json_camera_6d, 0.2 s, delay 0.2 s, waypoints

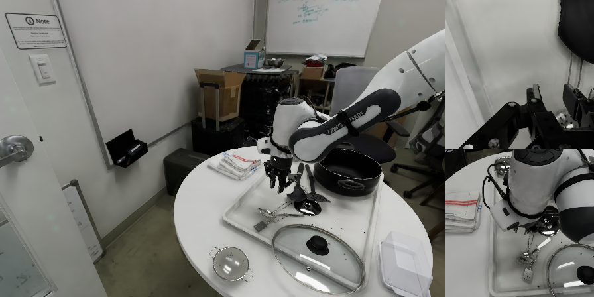R 201 147 842, 0 83 55, 62 44 -66, 31. Camera 598, -1 -88 -47
{"arm": {"position": [0.201, 0.147, 0.842], "rotation": [0.786, -0.341, 0.515, 0.618, 0.435, -0.655], "gripper": 0.031}}

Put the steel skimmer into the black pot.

{"arm": {"position": [0.209, 0.161, 0.842], "rotation": [0.786, -0.343, 0.514, 0.618, 0.436, -0.654], "gripper": 0.031}}
